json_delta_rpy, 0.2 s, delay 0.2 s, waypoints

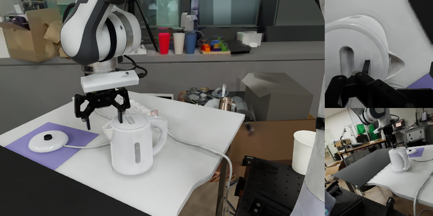R 560 -102 160, 0 -1 -100, 64 77 -1, 88. Camera 116 439 529, 39 -82 -42, -90 -43 0

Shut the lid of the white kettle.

{"arm": {"position": {"x": -2.1, "y": -2.0, "z": 0.0}, "rotation": {"roll": -0.3, "pitch": 0.5, "yaw": -0.3}}}
